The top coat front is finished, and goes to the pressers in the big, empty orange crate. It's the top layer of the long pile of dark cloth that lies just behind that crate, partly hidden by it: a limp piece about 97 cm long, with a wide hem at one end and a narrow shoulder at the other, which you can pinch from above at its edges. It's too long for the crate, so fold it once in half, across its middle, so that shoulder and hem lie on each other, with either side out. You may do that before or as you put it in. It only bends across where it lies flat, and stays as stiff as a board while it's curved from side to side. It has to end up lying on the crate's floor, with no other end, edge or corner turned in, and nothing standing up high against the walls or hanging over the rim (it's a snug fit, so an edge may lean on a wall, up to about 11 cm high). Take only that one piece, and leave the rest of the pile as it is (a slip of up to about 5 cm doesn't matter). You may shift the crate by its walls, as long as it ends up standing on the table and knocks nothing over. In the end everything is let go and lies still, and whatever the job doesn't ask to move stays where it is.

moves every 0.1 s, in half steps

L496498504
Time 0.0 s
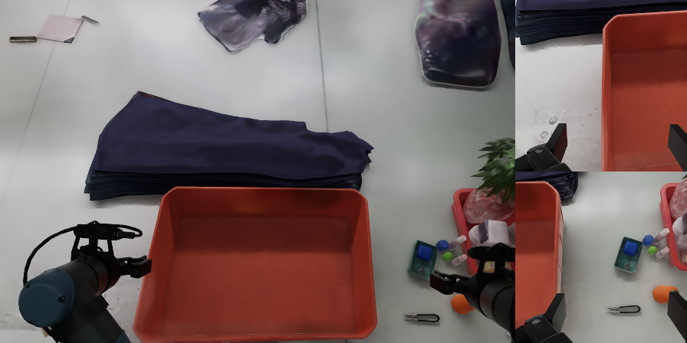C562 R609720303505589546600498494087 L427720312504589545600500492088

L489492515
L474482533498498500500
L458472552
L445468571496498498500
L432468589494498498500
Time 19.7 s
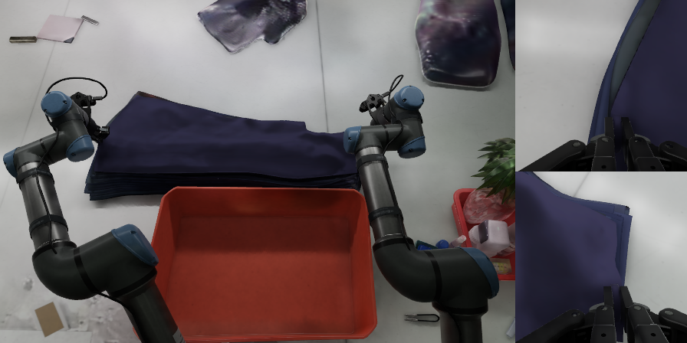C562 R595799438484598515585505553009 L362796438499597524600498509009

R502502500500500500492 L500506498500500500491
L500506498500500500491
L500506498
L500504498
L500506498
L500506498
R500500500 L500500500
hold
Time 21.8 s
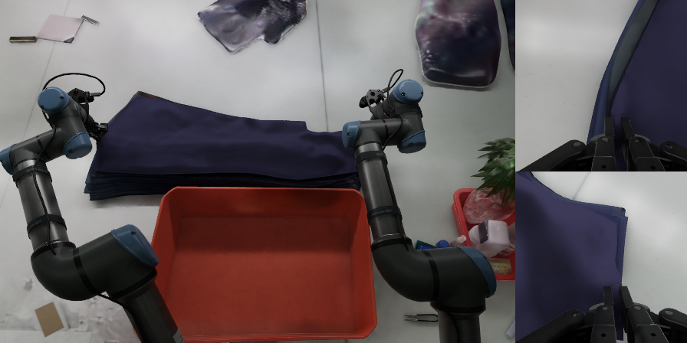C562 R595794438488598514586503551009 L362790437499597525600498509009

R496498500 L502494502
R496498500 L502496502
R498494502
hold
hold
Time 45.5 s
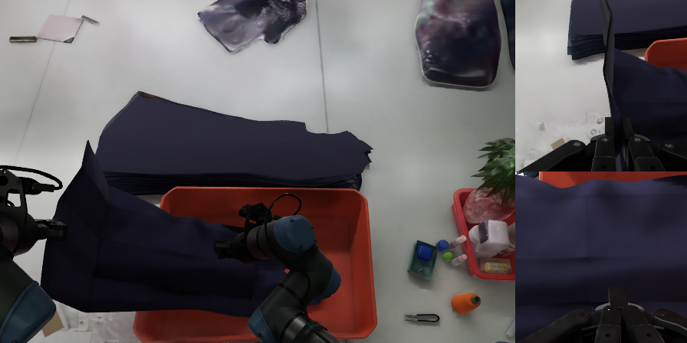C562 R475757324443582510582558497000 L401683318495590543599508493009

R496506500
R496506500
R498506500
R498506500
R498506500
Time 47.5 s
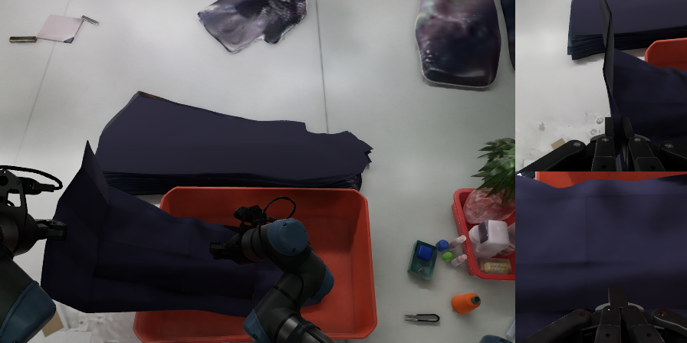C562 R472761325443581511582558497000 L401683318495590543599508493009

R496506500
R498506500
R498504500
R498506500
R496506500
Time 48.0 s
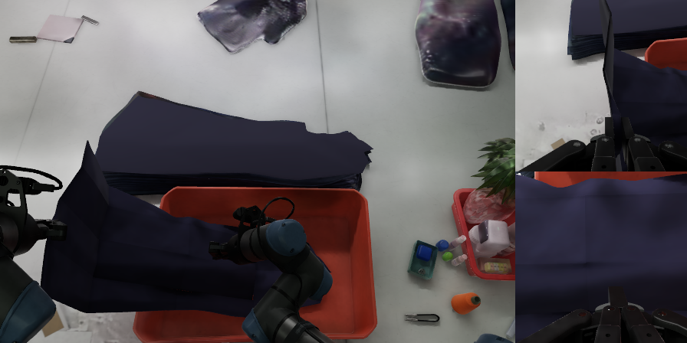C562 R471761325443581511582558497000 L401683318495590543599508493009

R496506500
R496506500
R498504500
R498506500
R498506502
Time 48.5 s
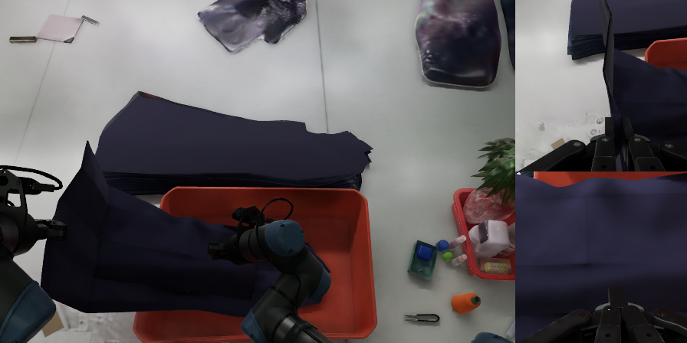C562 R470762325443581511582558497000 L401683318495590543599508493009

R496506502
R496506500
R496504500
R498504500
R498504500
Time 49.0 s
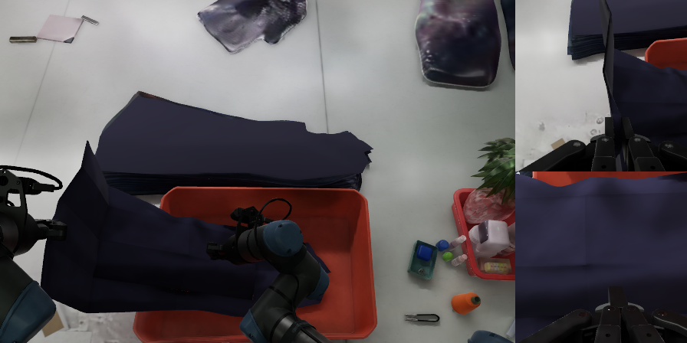C562 R470763325443581511582558497000 L401683318495590543599508493009

R498504500
R496506500
R496506502
R496506500
R496504502
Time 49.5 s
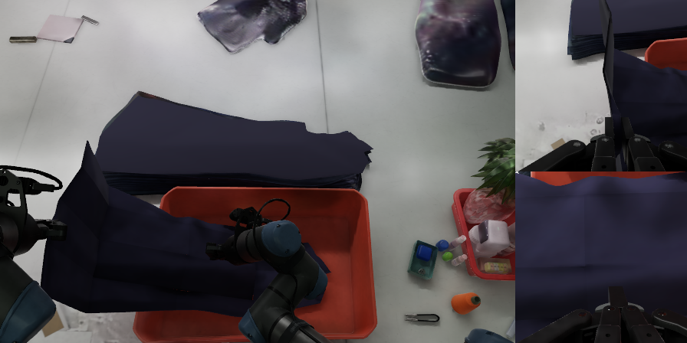C562 R469764325443581511582558497000 L401683318495590543599508493009

R496504500
R498506502
R498504500
R498506500
R496506500
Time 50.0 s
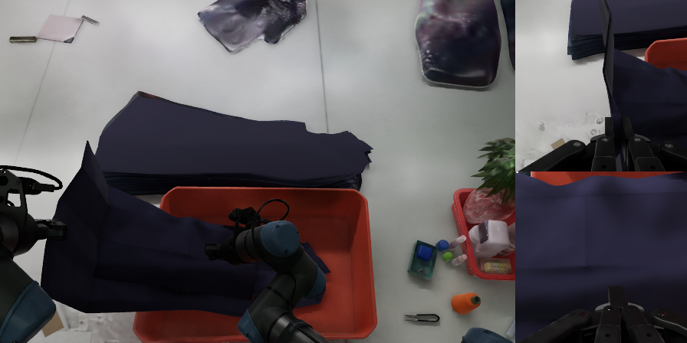C562 R468765325443581511582558497000 L401683318495590543599508493009

R496506500
R496506500
R498504502
R496504502
R496504502
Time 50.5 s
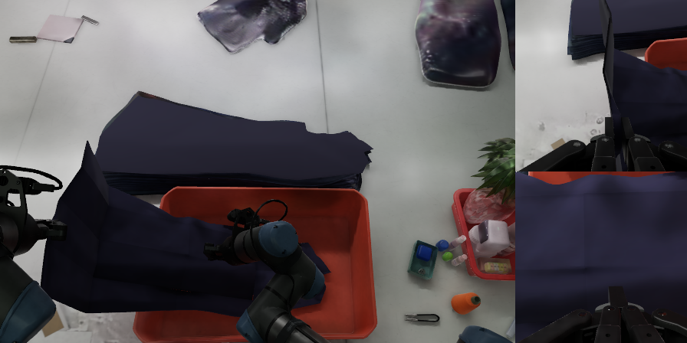C562 R467766325443582511582557497000 L401683318495590543599508493009

R496504500
R496504500
R498504500
R498506502
R496506502
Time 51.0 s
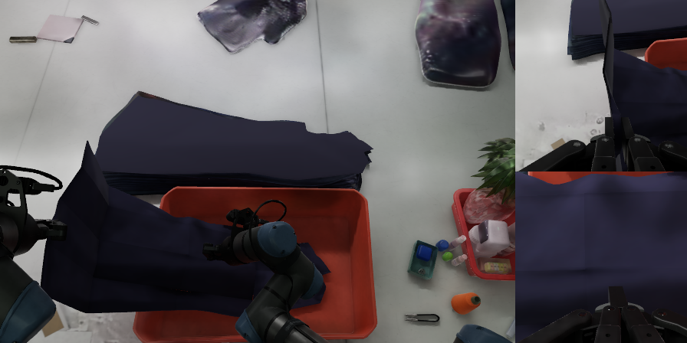C562 R467767326443582511582558497000 L401683318495590543599508493009

R496506500
R496504500
R496504500
R496506502
R496504500
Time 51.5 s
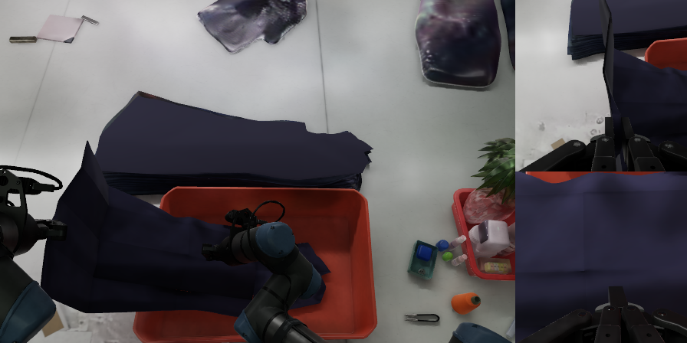C562 R466768326443582511582557497000 L401683318495590543599508493009

R496504500
R498504500
R498506502
R498506502
R496506500
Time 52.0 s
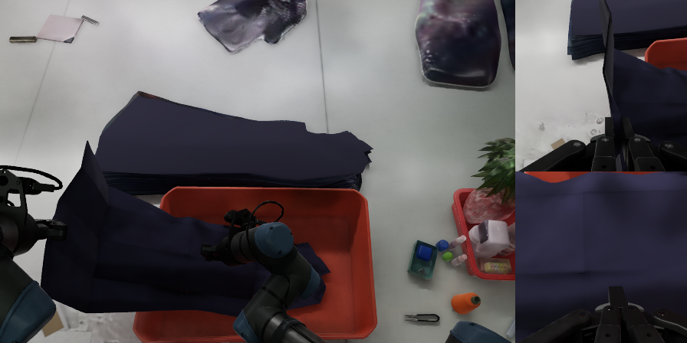C562 R465769326443582511582557497000 L401683318495590543599508493009

R496504500
R496504500
R496504502
R496504502
R496504502
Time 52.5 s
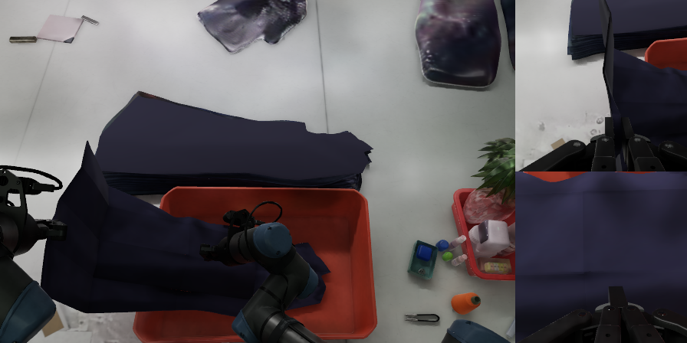C562 R464770326443582511582557497000 L401683318495590543599508493009

R496504500
R496504500
R496504500
R496504502
R498504502
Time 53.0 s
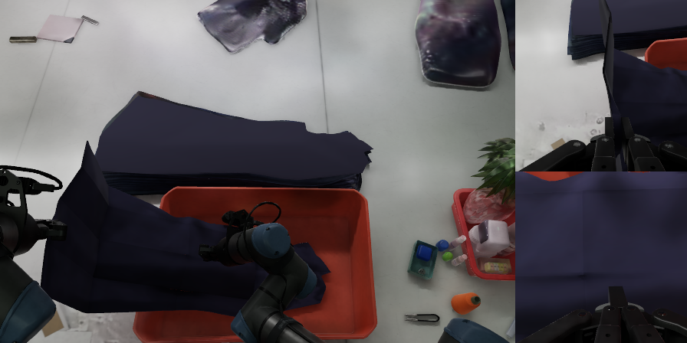C562 R464771326443582511582557497000 L401683318495590543599508493009

R498504502
R498504500
R496506500
R496504500
R496506500
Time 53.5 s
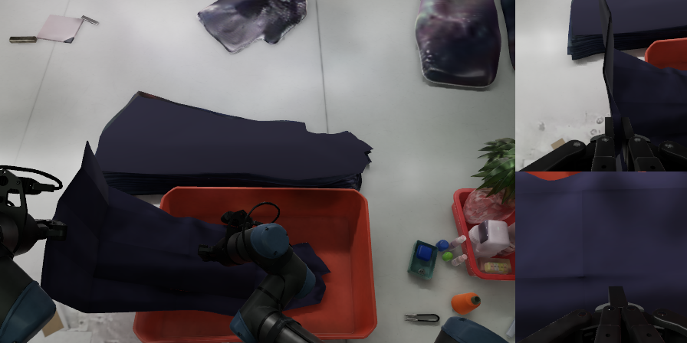C562 R463772326443582511582557497000 L401683318495590543599508493009

R496504500
R496504500
R498504502
R496504502
R496504502
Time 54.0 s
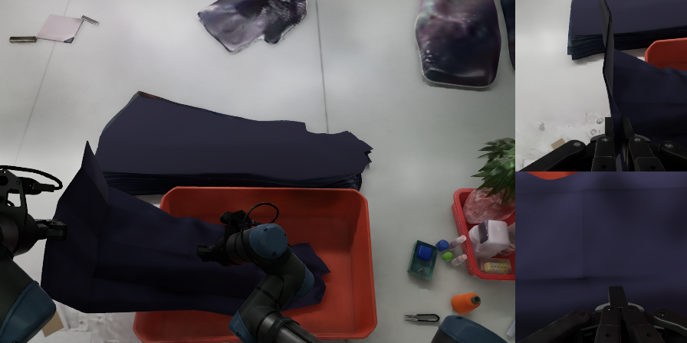C562 R462773326443582511582557497000 L401683318495590543599508493009

R496504502
R496504500
R496504500
R496504500
R498506502
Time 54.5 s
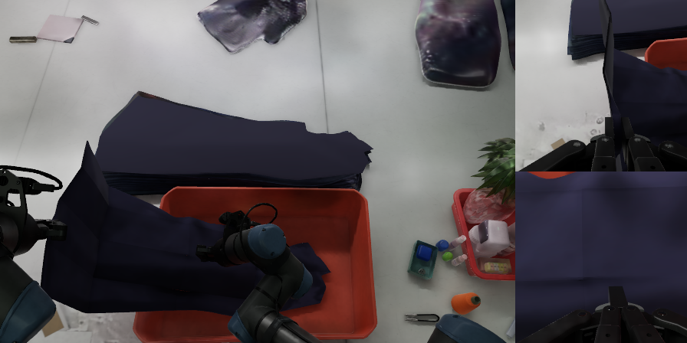C562 R461774327443582511582557497000 L401683318495590543599508493009

R496504502
R496504500
R496504500
R496506500
R498506502
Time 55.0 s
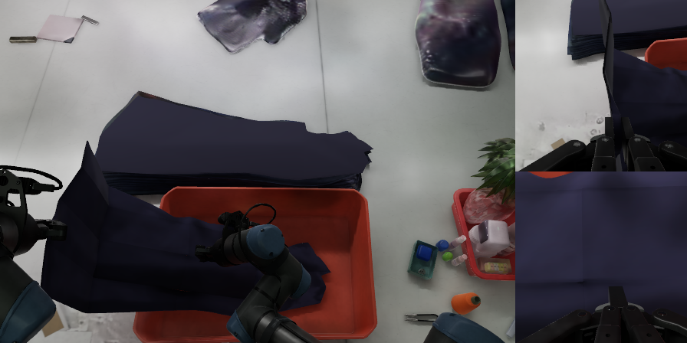C562 R461775327443582511582557497000 L401683318495590543599508493009

R496506500
R496504502
R496504500
R498504502
R498504500
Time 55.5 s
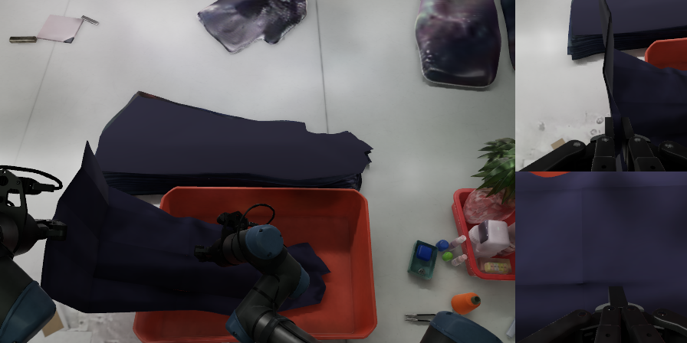C562 R460776327443581511582558497000 L401683318495590543599508493009

R496506500
R496504500
R496506502
R496504502
R496504502
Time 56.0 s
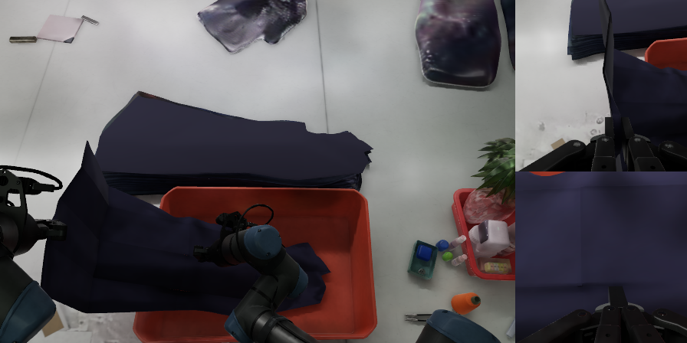C562 R459777327443582511582557497000 L401683318495590543599508493009

R496504500500502498500
R496504500
R496506500
R498506502
R496504500
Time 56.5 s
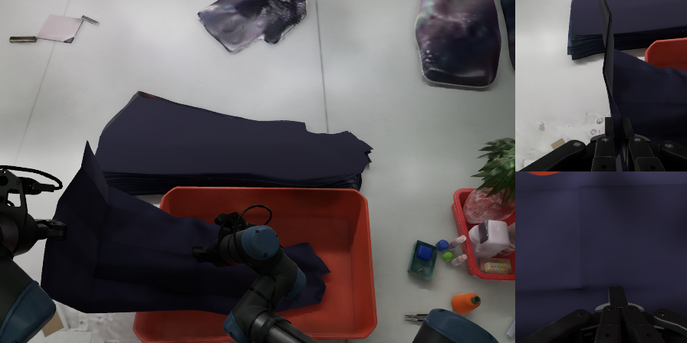C562 R458778327444582511582557497000 L401683318495590543599508493009

R496504500
R496504500
R496504502
R496504502
R496504502
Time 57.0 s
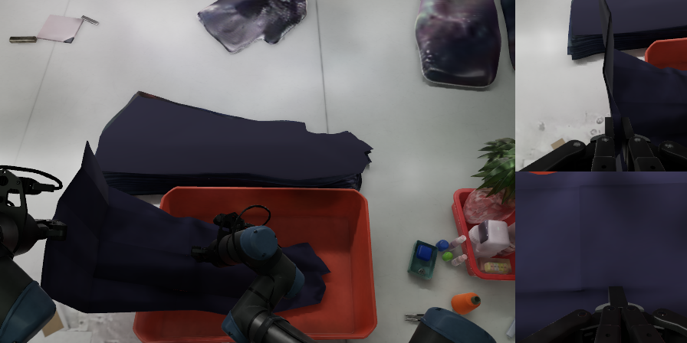C562 R458779327444582511582557497000 L401683318495590543599508493009

R498504500
R498504500
R498504500
R498506500
R496506500 L498500500
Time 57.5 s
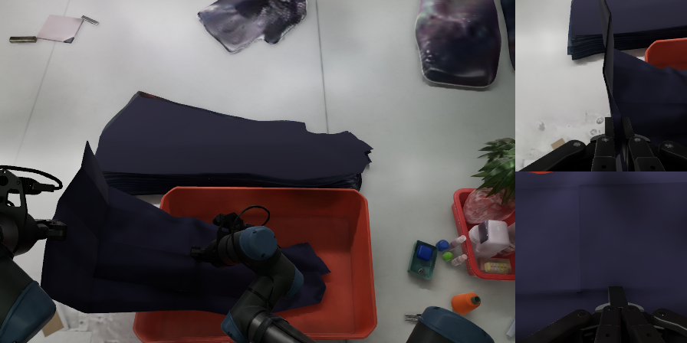C562 R457780328444582511582557497000 L401683318495590543599508493009

R496506500
R496506500
R498504500
R498504500
R498504500
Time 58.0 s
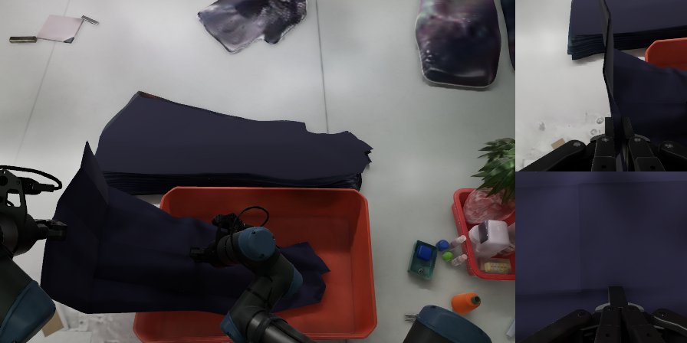C562 R457781328444582511582557497000 L401683318495590543599508493009

R496506500
R496506500 L498500500
R496506500
R498504500
R496504500
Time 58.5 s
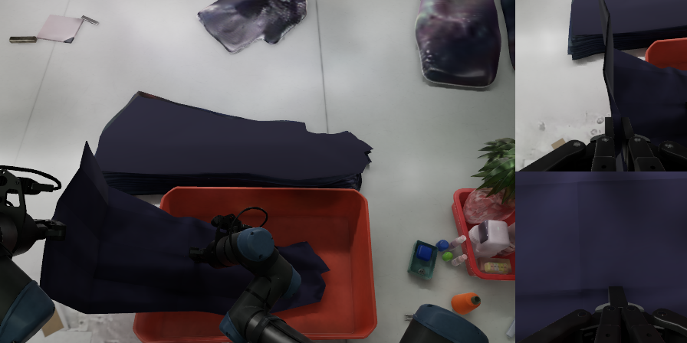C562 R456782328444582511582557497000 L400683318496590543599508493009

R496504500
R496506500
R498506500 L498500500
R498506500
R498506500
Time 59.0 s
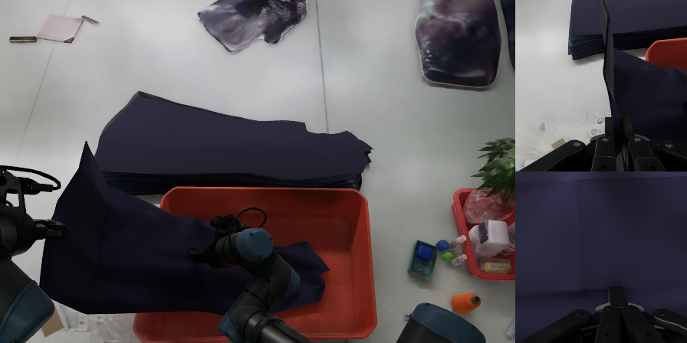C562 R455783328444582511582557497000 L400683318495590543599508493009

R498506500
R496506500
R496506500
R496506500 L498500500
R498504500
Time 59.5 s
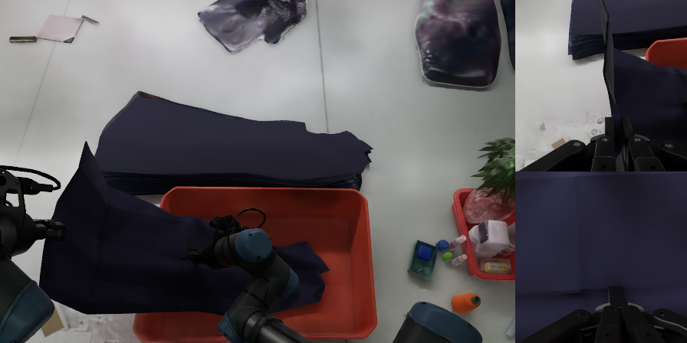C562 R454784328444582511582557497000 L400683318495590543599508493009

R498504500
R498504500
R496506500
R496506500 L498500500
R496506500
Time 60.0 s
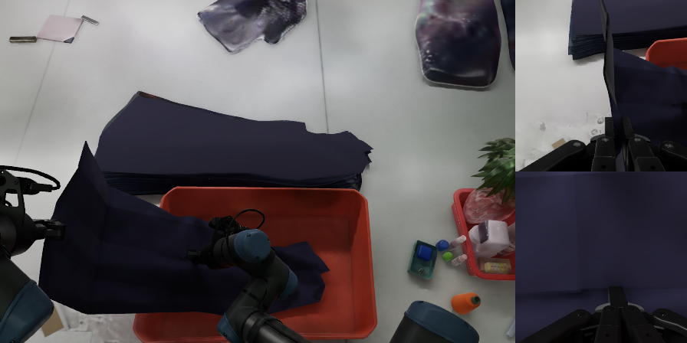C562 R454785328444582511582557497000 L400683318495590543599508493009

R498504500
R496504500
R496504500
R496506500 L500502500
R498506500 L498502500
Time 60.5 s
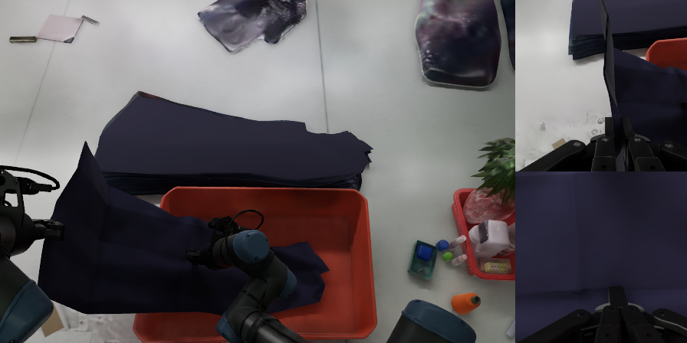C562 R453786328444582511582557497000 L400683318495590543599508493009

R498504500
R498504500 L502500500
R498504500 L504500500
R498504500 L506500500
R498504500 L506498500
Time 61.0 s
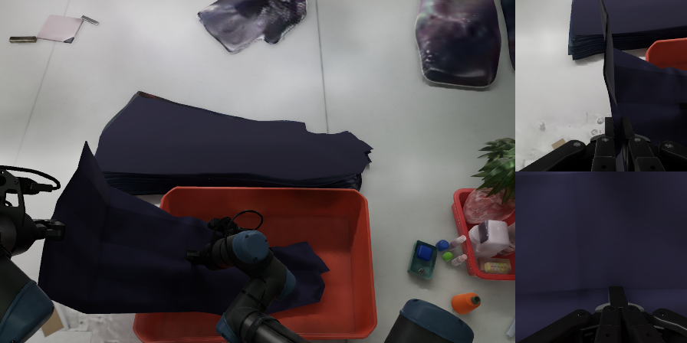C562 R453787328444582511582557497000 L400683318496590543599508493009

R498506500 L506498500
R498506500 L506498500
R498506500 L506500500
R498506500 L506498500
R496506500 L506498500
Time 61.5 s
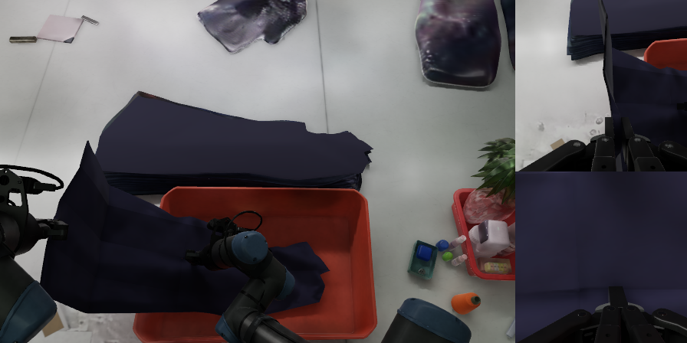C562 R452788328444582511582557497000 L401683318496590543599508493009

R496506500 L504498500
R496504500 L506498498
R498504500 L506498498
R498504500 L506498498
R498506500 L506500500
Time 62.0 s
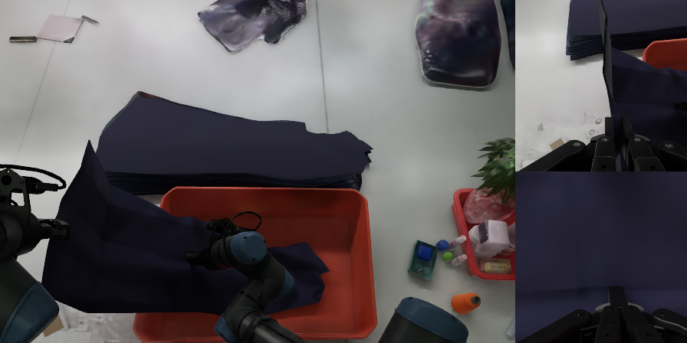C562 R452789328444582511582557497000 L402683318496590543599508493009

R498506500 L506500500
R498506500 L506498500
R498506500 L506498500
R498506500 L506498500
R498504500 L504498498
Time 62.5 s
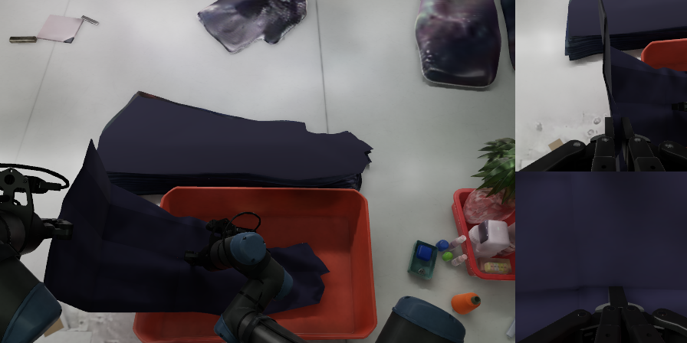C562 R451790328444582511582557497000 L404683318496590543599508493009

L504498498
R498504500 L506500498
R498504500 L506500500
R498504500 L506500500
L506500500498500500491
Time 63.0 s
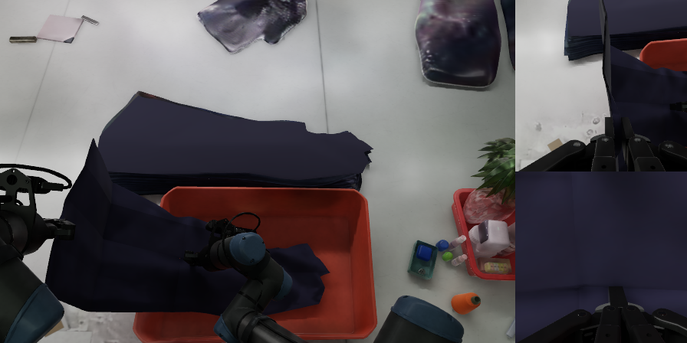C562 R451791328444582511582557497000 L405682318496590543599508493009

R498504500 L506500500
L506500500
L504500500
R498502500 L506500500
L506500500
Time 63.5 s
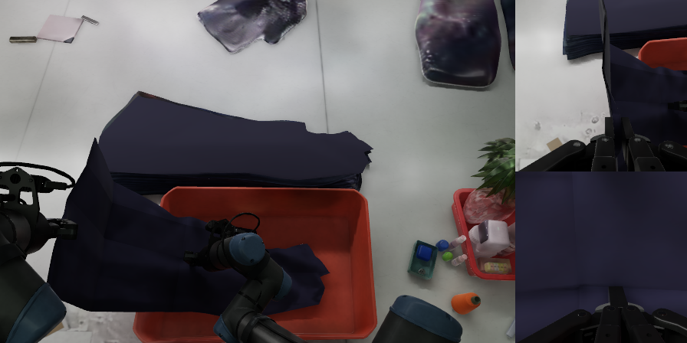C562 R451792328444582511582557496000 L406682318496591542599508493009

R498504500 L506498498
L504500498
R498504500 L506500498
R498504500 L506500500
R498504500 L506500500
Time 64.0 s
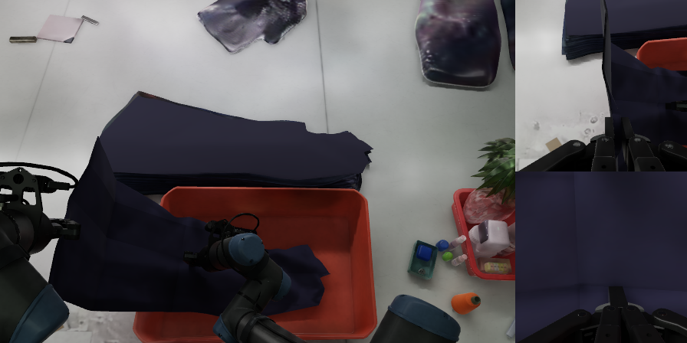C562 R450792328444582511582557496000 L407682318496591542599508493009

R500504500 L506500500
L506500500
R498504500 L506500500
R498504500 L506500500
R498504500 L506500500
